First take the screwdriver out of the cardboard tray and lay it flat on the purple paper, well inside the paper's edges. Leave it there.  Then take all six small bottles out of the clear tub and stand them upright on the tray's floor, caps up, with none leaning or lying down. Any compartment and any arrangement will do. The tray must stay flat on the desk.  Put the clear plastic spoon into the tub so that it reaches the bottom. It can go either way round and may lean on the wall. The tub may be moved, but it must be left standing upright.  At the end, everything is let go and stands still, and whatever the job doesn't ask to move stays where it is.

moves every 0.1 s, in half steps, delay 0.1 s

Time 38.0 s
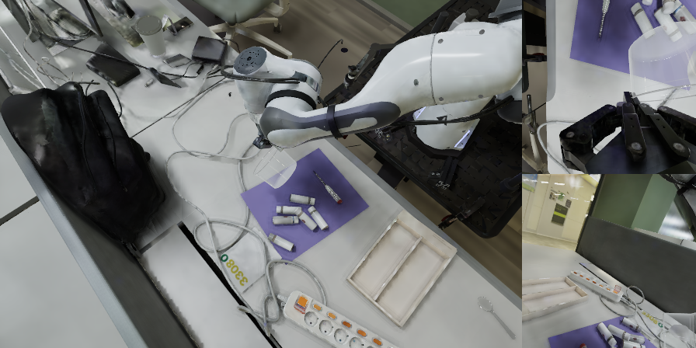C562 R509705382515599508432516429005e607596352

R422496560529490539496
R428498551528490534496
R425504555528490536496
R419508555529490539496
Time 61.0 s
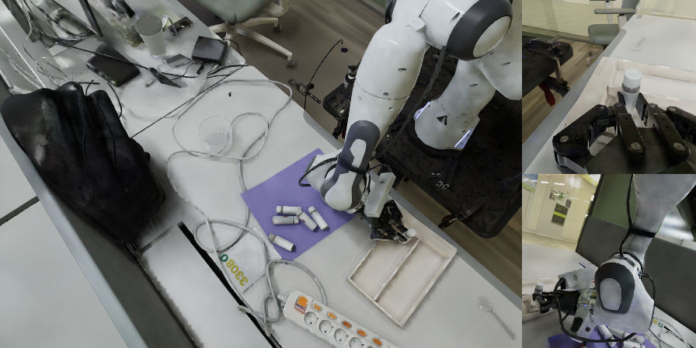C562 R603736322580537454451499413022e580599383

R493512511
R493510511
R493510511
R493510511
R493510511
R493510511
R493510511
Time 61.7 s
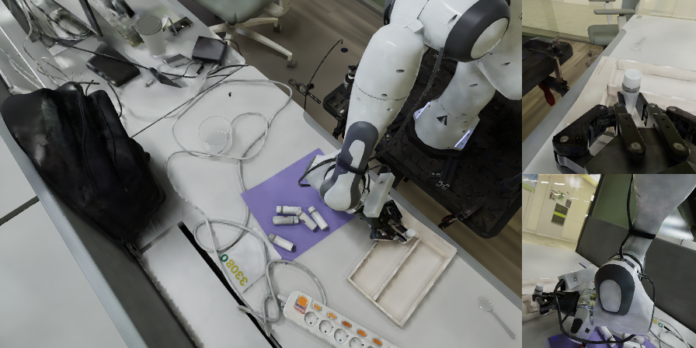C562 R603736322581537454450499413022e579599383

R496510509
R496510509
R496510507
R498510508
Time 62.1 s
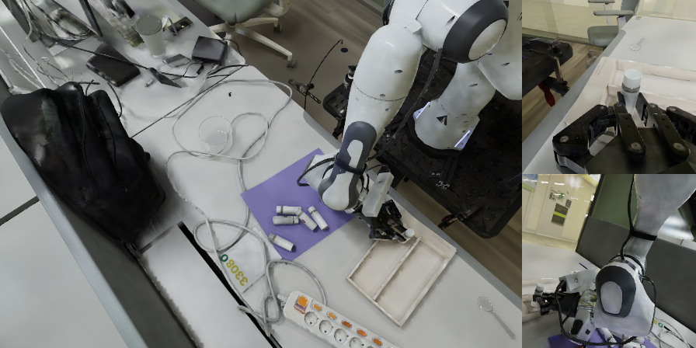C562 R602736322581536453450499413022e579600383

R501508502
R504506499499498502490
R504506499501498502514
R504506499501498502514
R504506499501498502514
R505504497499498502507
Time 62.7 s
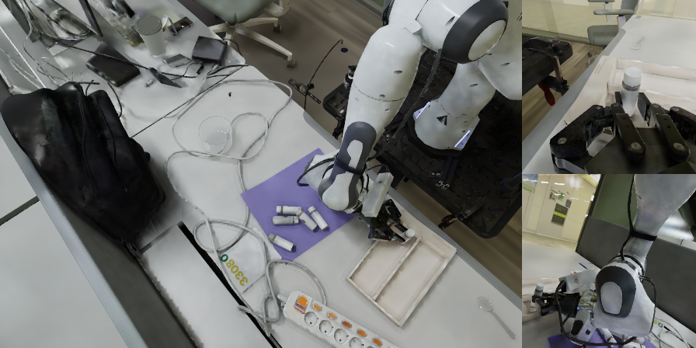C562 R602737322580537453450500413037e579600382

R483486510
R458472524
R458470524
R447434527505504505500
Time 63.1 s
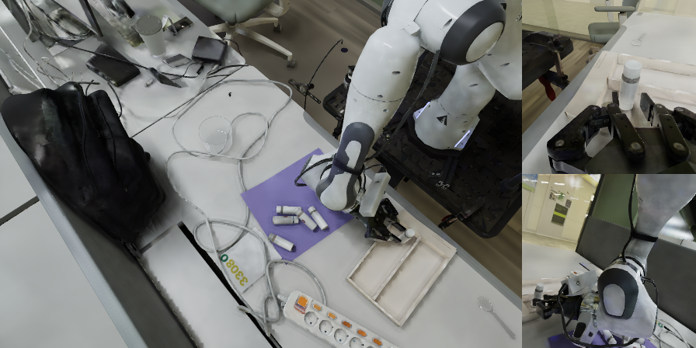C562 R598738324580539454451499413036e579599383

R440400530510506511500
R430396531515506514500
R423402533518506519500
R424416536518508519500
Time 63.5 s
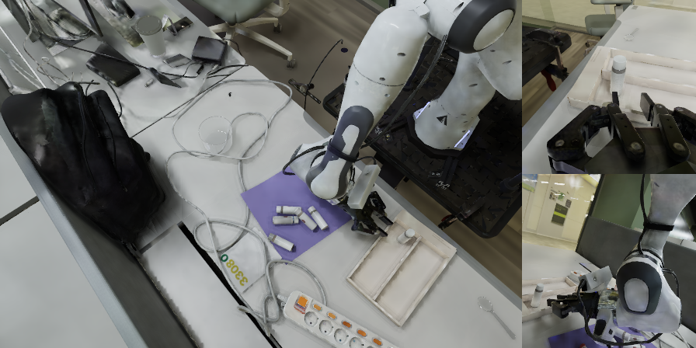C562 R586730327576547454449498414036e583594386

R455440529513506512500
R455456529514506510500
R451466530515506512500
R434470532517508515500
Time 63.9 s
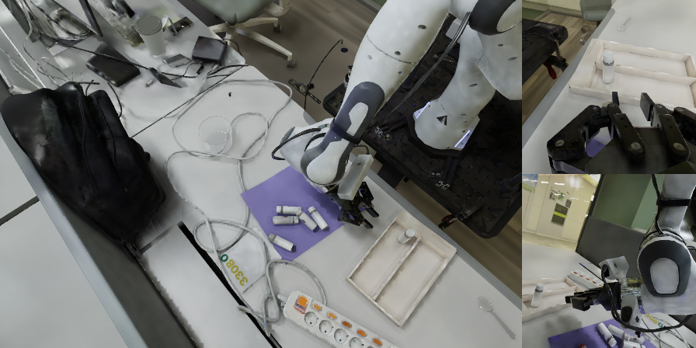C562 R576724330570555455447499415036e588587388

R446472523513508514500
R439474521514508516500
R432476521518508517500
R419478524520508520500
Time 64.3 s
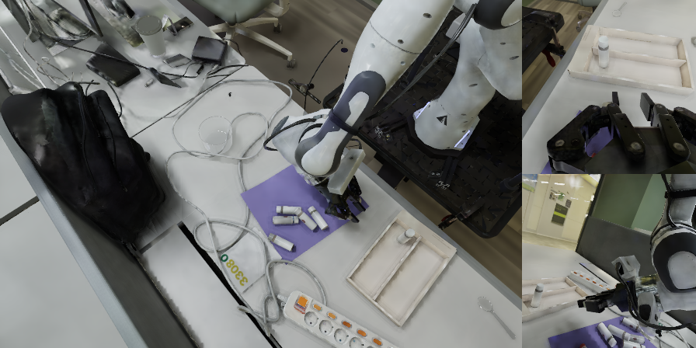C562 R565723334564563457444500417036e590585389

R440478517514508516500
R438480517516508517500
R433484519518508519500
R422486523521508522500
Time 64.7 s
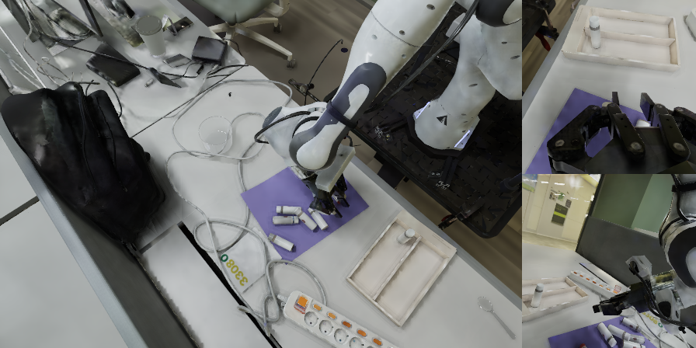C562 R554723337556572460441500419036e591585389

R442484516516506517500
R438484515514508516500
R431484517516508519500
R424486521518510519500e514494487
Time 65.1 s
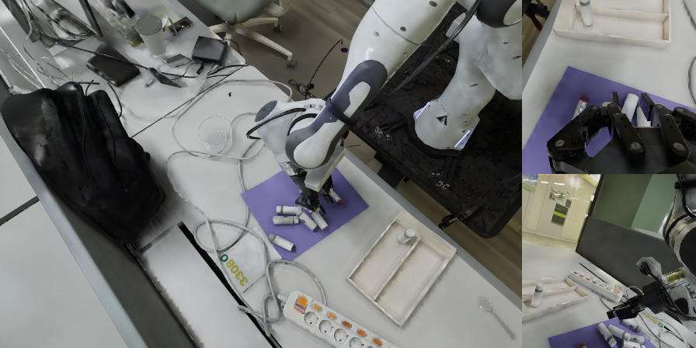C562 R542723340548580464439500421036e591584389

R440486517515508514500e512494487
R447486513513508514500
R456490509511506511500
R459492508510506511500
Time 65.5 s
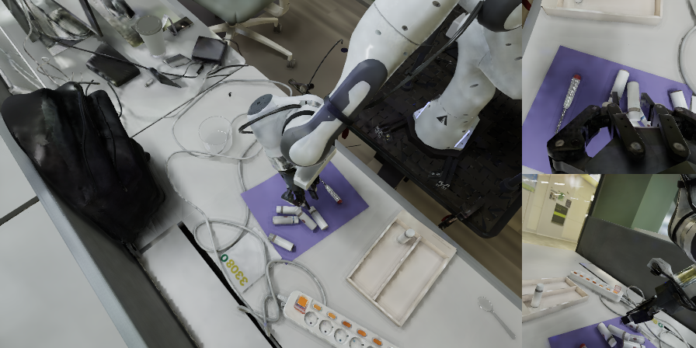C562 R533722342540586467437500422036e591584387

R464494509510506509500
R469496508509506506500
R476498506507506506500
R479498503507504504500
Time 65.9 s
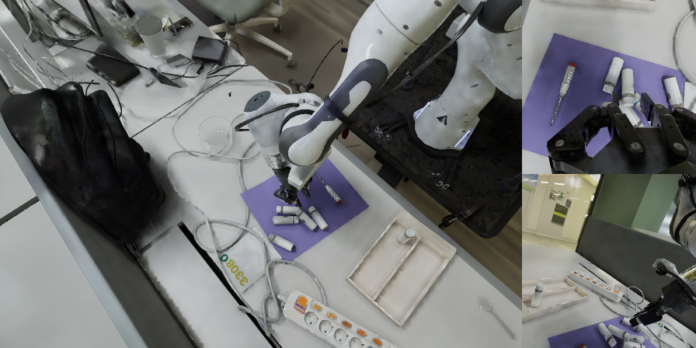C562 R527721344535589470436499423036e592585387

R481498503505504503500
R481498503505504503500
R481498503505504503500
R487498503505504503500
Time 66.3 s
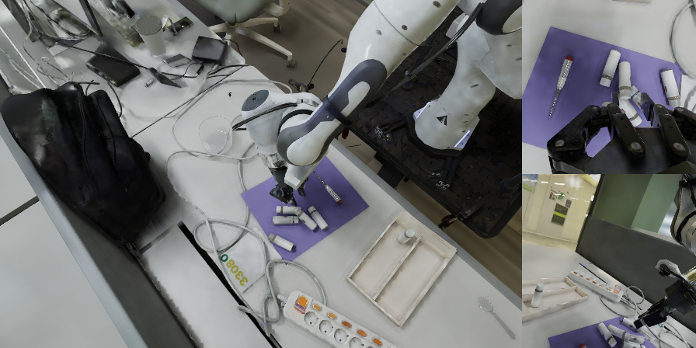C562 R525721345533590471435499424036e591585386

R492498500504504501500
hold
hold
hold
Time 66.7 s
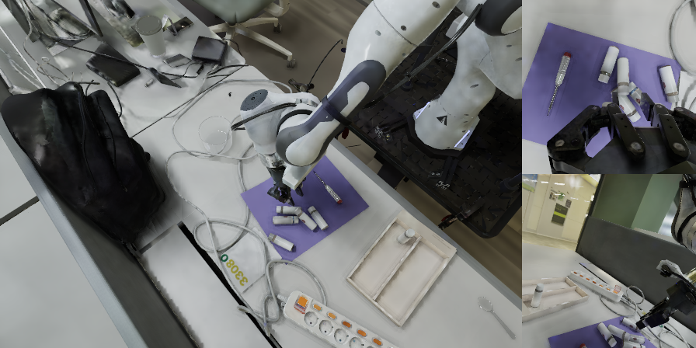C562 R523721345532590471435499424036e591585386

hold
hold
hold
hold
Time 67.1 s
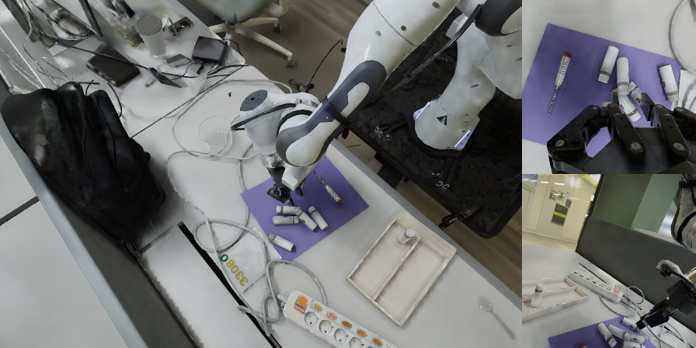C562 R523721345532590472434500425036e591585386

hold
hold
R511520489
R521540477
R532560467
